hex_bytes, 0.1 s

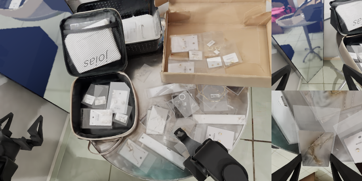R 106 720 -4, 1 100 -5, 74 2 67, 54. L -432 633 126, 10 38 92, 99 1 -11, 99. Camera 750, -12 95 30, 99 13 0

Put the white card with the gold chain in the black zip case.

8C57B672280781B86A82B80080080080080080001E
